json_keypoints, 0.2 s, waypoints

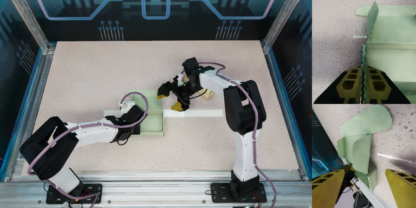R 365 -44 59, -10 72 -69, -18 -70 -70, 86. L 281 114 29, 57 1 -82, 0 -100 -1, 6. Camera -163 7 951, 50 -1 -86, -1 -100 0
{"right": {"points": [376.6, -130.3, 141.6, 374.5, -7.4, 95.6, 355.6, -81.2, 21.7]}, "left": {"points": [212.9, 113.3, 127.6, 281.2, 100.8, 28.9, 281.3, 127.1, 29.1]}}

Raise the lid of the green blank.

{"right": {"points": [380.8, -121.3, 133.4, 375.5, 2.8, 91.8, 357.8, -68.0, 16.0]}, "left": {"points": [212.8, 112.4, 127.6, 280.7, 101.3, 28.5, 280.6, 125.6, 28.7]}}
